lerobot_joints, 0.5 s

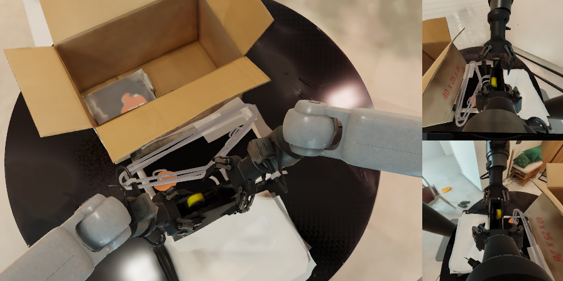R joints 27 20 -70 113 46 -26 -46, 406 -97 219, 7 61 -79, 100 -3 7, 88. L joints -37 -52 88 -105 -65 21 23, 408 -56 204, 2 -67 -75, -100 3 -5, 61. Camera 142 51 1294, 33 -18 -93, -47 -88 0
{"right_j1.pos": 26.9, "right_j2.pos": 20.4, "right_j3.pos": -70.4, "right_j4.pos": 113.0, "right_j5.pos": 46.0, "right_j6.pos": -26.1, "right_j7.pos": -46.4, "right_grip.pos": 99, "left_j1.pos": -37.3, "left_j2.pos": -52.0, "left_j3.pos": 88.2, "left_j4.pos": -105.4, "left_j5.pos": -64.6, "left_j6.pos": 21.1, "left_j7.pos": 23.3, "left_grip.pos": 68}

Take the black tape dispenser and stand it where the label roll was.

{"right_j1.pos": 28.4, "right_j2.pos": 22.1, "right_j3.pos": -74.5, "right_j4.pos": 112.6, "right_j5.pos": 47.3, "right_j6.pos": -25.0, "right_j7.pos": -43.5, "right_grip.pos": 100, "left_j1.pos": -37.6, "left_j2.pos": -52.1, "left_j3.pos": 88.4, "left_j4.pos": -105.5, "left_j5.pos": -64.9, "left_j6.pos": 20.8, "left_j7.pos": 23.2, "left_grip.pos": 22}
